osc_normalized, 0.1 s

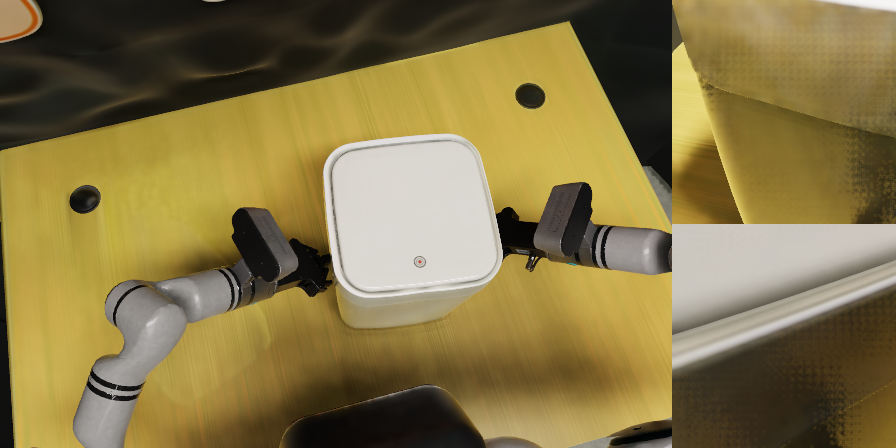R 334 -267 149, 48 56 -68, 76 -65 1, 0. L 348 -33 149, 21 -69 -69, -96 -28 -1, 0. Camera 114 11 977, 33 -8 -94, -25 -97 0

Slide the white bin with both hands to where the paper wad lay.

[-0.015, -0.032, -0.001, 0.000, 0.000, 0.000, 1.00, -0.005, -0.033, 0.000, 0.002, 0.006, -0.014, 1.00]
